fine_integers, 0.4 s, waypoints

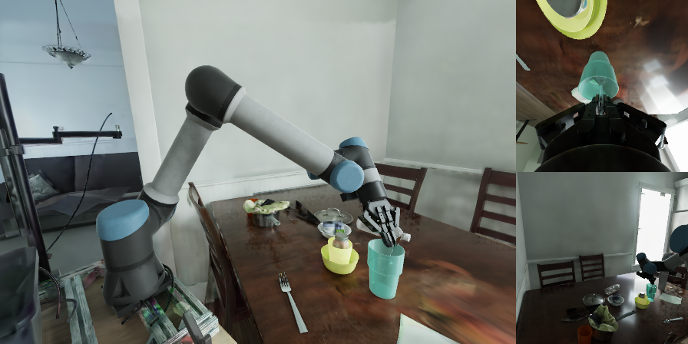R 536 456 165, 46 -29 -84, 54 84 1, 9. Camera 602 -158 475, -63 74 -21, 77 64 -4
53602,45606,16480,7314,24748,-2092,856

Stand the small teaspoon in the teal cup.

53203,45180,13291,7298,24766,-2141,46
